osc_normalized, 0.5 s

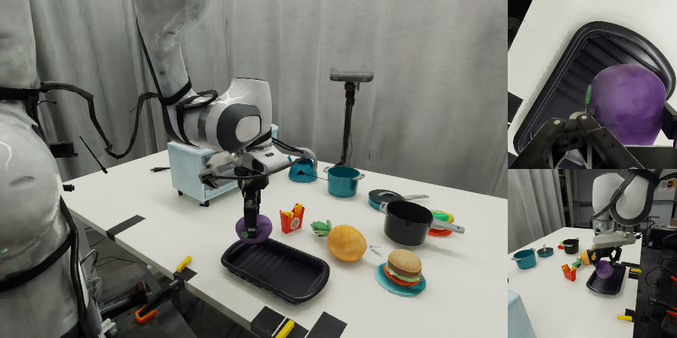R 412 103 101, 0 1 -100, 69 72 0, 61. Camera 40 -375 494, 58 73 -37, 78 -63 -2

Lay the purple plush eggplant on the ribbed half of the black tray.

[-0.003, -0.002, -0.196, 0.012, 0.003, 0.006, 0.55]
